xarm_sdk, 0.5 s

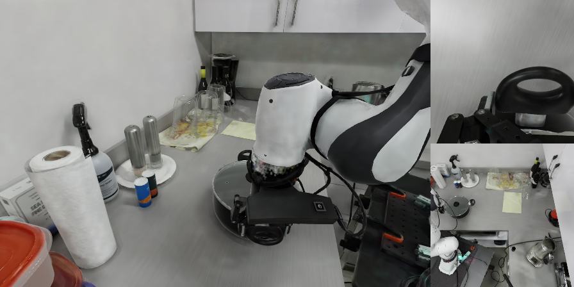R 372 332 91, 0 0 -100, 78 63 0, 88. Camera 255 647 491, 56 -68 -47, -77 -64 1
arm.set_servo_cartesian([371.6, 332.4, 90.8, -179.8, 0.1, 128.7])
arm.set_gripper_position(850)

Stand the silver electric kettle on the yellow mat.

arm.set_servo_cartesian([376.0, 307.5, 150.6, -180.0, 0.7, 124.2])
arm.set_gripper_position(842)
